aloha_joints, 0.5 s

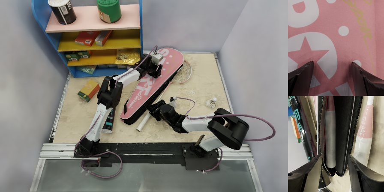R joints 53 83 21 30 17 86, 233 -21 69, 72 48 -50, -28 -47 -84, 41. L joints -33 143 114 -5 12 4, 538 -73 52, 58 -61 -54, -69 -72 7, 60. Camera -166 10 954, 49 0 -87, 1 -100 0
[-0.580, 2.494, 1.992, -0.081, 0.206, 0.063, 0.70, 0.923, 1.445, 0.374, 0.530, 0.291, 1.492, 0.48]

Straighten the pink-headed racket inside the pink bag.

[-0.579, 2.487, 1.984, -0.132, 0.202, 0.069, 0.70, 0.943, 1.642, 0.399, 0.846, 0.270, 1.524, 0.60]
